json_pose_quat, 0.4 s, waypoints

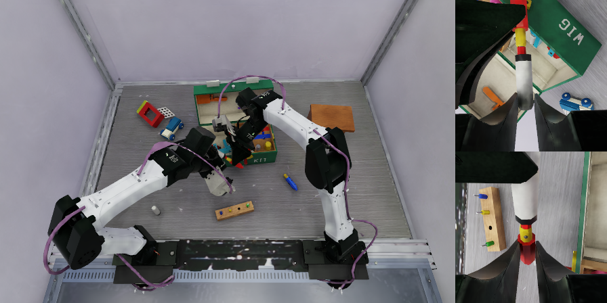R 281 14 134, -38 65 -65, 91 13 -40, 16. L 284 81 185, 45 -44 -77, -38 69 -62, 17. Camera -159 17 955, 50 2 -87, 0 -100 -2
{"right": {"position": [0.281, 0.014, 0.134], "rotation": [0.404, -0.651, -0.635, -0.099], "gripper": 0.016}, "left": {"position": [0.284, 0.081, 0.185], "rotation": [0.164, -0.266, 0.903, -0.294], "gripper": 0.017}}

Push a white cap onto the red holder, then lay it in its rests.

{"right": {"position": [0.281, 0.014, 0.133], "gripper": 0.000}, "left": {"position": [0.283, 0.073, 0.177], "rotation": [0.165, -0.268, 0.902, -0.295], "gripper": 0.000}}
